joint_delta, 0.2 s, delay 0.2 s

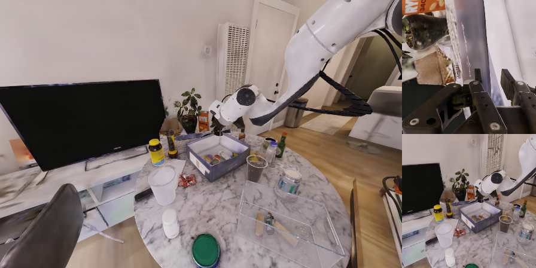R joints 16 37 -19 -98 -86 171 27, 784 9 218, 70 -28 -66, -56 37 -75, 30. Camera 331 530 527, 65 -61 -44, -69 -72 -3

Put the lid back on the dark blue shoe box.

R495530500550187517783501
